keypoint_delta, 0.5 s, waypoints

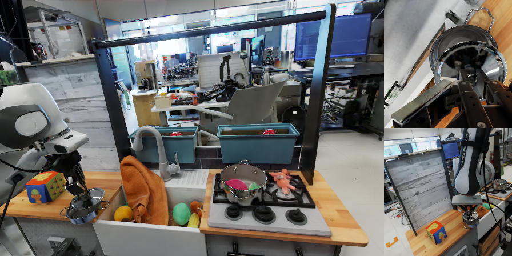R -371 367 466, 9 99 5, -47 0 88, 18. Camera 433, -4 36 93, 100 10 0

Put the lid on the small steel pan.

R499490492493500515509500484
